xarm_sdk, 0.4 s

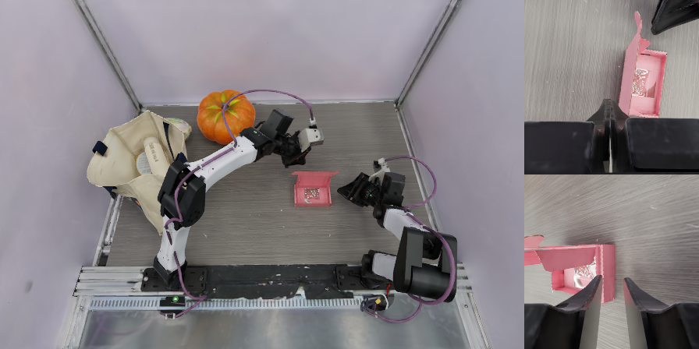R 284 -261 57, 74 40 -54, -2 -79 -61, 23. L 344 -113 161, 11 -79 -61, -99 -12 -1, 0. Camera -168 12 962, 50 1 -87, -1 -100 -2
right.set_servo_cartesian([283.5, -261.1, 57.2, -131.2, -35.2, -34.9])
right.set_gripper_position(227)
left.set_servo_cartesian([344.0, -112.6, 160.5, -178.8, -52.7, -83.8])
left.set_gripper_position(0)

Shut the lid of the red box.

right.set_servo_cartesian([283.7, -261.1, 57.4, -131.2, -35.2, -34.9])
right.set_gripper_position(234)
left.set_servo_cartesian([354.0, -117.3, 141.1, -180.7, -54.9, -102.4])
